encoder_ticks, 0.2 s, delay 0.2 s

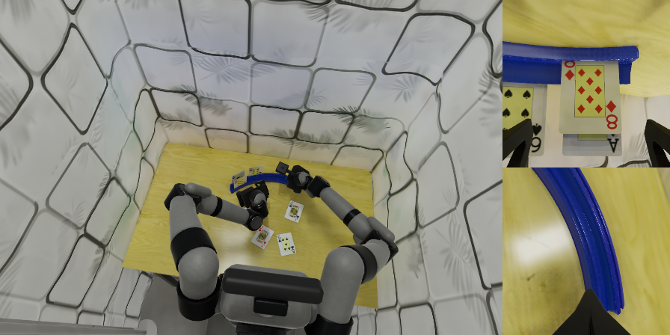R joints -34 36 -51 -92 7 33 -31, 524 -77 73, 35 41 -84, 92 -33 23, 0. L joints -60 19 -107 -92 -73 49 -79, 452 92 89, 63 44 -64, -58 82 0, 81. Camera -83 43 1210, 49 3 -87, 11 -99 3
1660,2456,1466,998,2124,2429,1701,0,1366,2266,826,1004,1221,2609,1150,81

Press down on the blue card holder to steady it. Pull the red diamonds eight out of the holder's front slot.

1666,2438,1472,1031,2109,2407,1690,0,1368,2273,833,1014,1230,2597,1169,81
